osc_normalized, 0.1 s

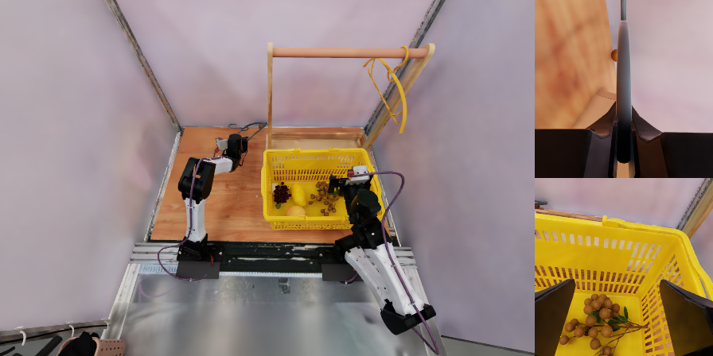R 243 -278 277, 100 2 -6, 2 -99 16, 89. L 573 139 104, 93 2 -36, 36 -7 93, 8. Camera -175 -4 956, 51 2 -86, 2 -100 -2

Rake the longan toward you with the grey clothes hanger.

[0.000, 0.000, 0.000, 0.000, 0.000, 0.000, -1.00, 0.000, 0.001, -0.032, 0.000, 0.000, 0.000, 1.00]
